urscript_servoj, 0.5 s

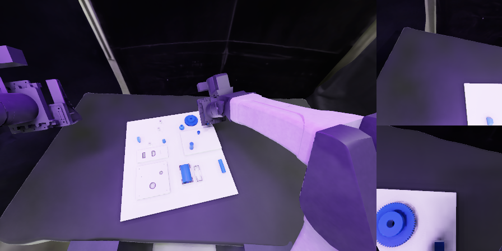R joints 17 117 85 -21 2 2, 471 -105 40, 58 15 -80, 26 -97 1, 46. L joints 12 73 72 -40 0 -1, 338 319 218, 73 15 -66, 21 -98 1, 73. Camera 121 -17 510, 57 0 -82, 1 -100 0
servoj([0.3042, 2.0498, 1.4893, -0.3649, 0.0343, 0.0339]) # right
rq_move(96) # right
servoj([0.2056, 1.2799, 1.2545, -0.6975, 0.0074, -0.0159]) # left
rq_move(3) # left

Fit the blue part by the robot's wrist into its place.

servoj([0.3029, 2.0600, 1.4825, -0.3231, 0.0287, 0.0273]) # right
rq_move(95) # right
